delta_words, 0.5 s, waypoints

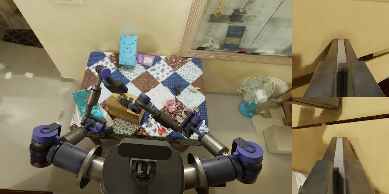R -126 1172 596, -31 80 51, 81 50 -31, 0. L -126 1177 654, 47 87 -17, 81 -50 -31, 0. Camera 1391, 2 87 49, 100 -2 0

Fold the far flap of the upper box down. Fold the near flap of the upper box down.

R right 6 up 9 near 1 tipaway 0 L left 6 up 11 near 1 tipaway 0
